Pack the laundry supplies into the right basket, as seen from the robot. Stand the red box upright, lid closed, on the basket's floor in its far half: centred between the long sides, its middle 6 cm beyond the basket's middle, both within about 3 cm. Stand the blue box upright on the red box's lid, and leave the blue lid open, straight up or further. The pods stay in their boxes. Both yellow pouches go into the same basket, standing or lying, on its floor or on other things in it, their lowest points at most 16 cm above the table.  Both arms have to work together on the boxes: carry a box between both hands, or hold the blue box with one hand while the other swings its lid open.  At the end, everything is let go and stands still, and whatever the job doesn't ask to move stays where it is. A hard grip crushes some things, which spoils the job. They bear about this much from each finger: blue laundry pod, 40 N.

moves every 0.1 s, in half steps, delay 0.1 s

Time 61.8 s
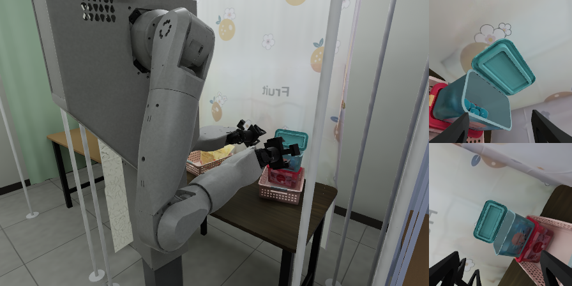C520 R575601497569514571522589461078e468596374 L564610572579520558544416469059e419603501 E500562

L494464532527504497500e495498514
L494458534534506498500e494498519
L494454534538508499500e493496520
L492450533543510500500e493496523
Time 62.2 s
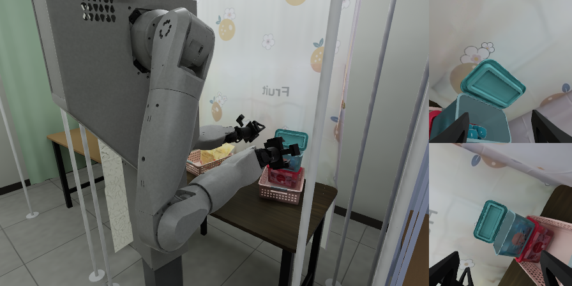C520 R575601497569514571522589461078e468596374 L563603578581506558541424450059e418603504 E500562

L493450529546512503500e492496525
L493452523551514505500e490496526
L494456516553518506500e491494529
L494464513555520510500e489494530
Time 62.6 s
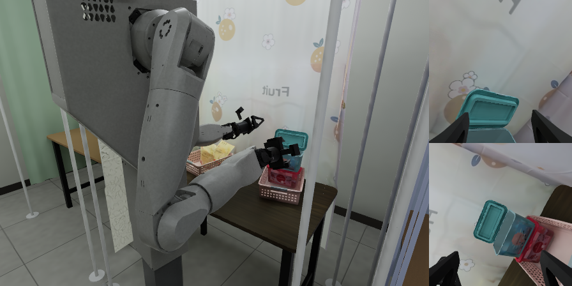C520 R575601497569514571522589461078e468596374 L562592582587488548535447423059e417603508 E500562

L492474509555520516500e488494532
L492486506557522520500e488492532
L490498502557526523500e487492534
L486514504554526529500e487492534
